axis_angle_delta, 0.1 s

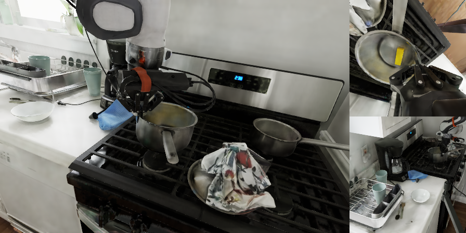R 516 -250 146, 9 13 -99, -75 66 2, 4. Camera 134 -545 408, 80 38 -46, 47 -87 11

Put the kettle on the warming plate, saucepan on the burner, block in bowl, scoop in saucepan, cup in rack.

position: -3.0 0.0 -0.8; rotation: 0.13 -0.72 0.68 2.2; gripper: 0.0
